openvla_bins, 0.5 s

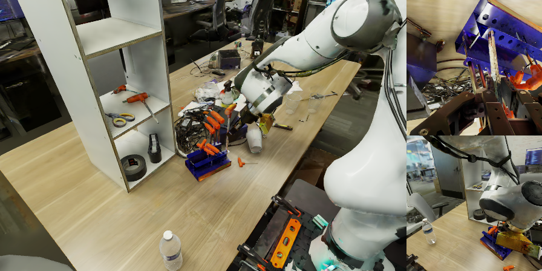R 121 -10 1058, -52 58 62, -44 43 -78, 10. Camera 855, 0 -76 -65

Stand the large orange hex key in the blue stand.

128 128 128 129 128 130 1
